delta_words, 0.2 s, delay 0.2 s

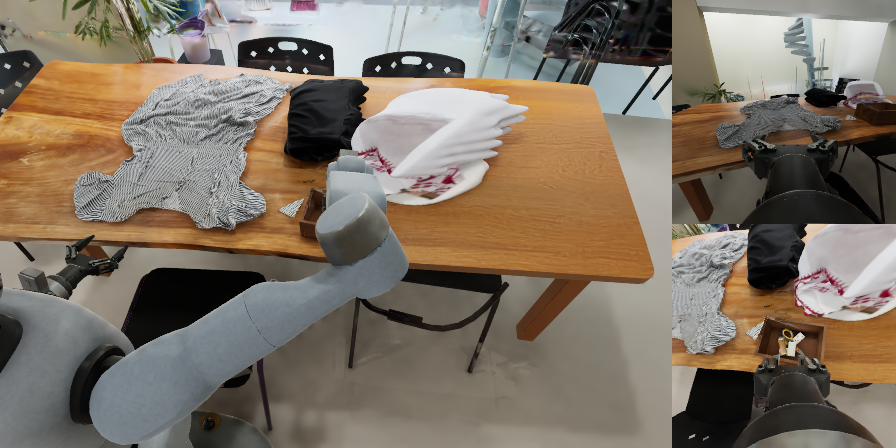R 3 910 728, -9 92 39, 99 11 -3, 42. L -607 930 653, 29 25 92, 95 3 -30, 103. Camera 1035, 0 80 61, 100 0 0

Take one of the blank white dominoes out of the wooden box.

R right 14 down 9 away 11 cw 3 tipleft 2 close 1
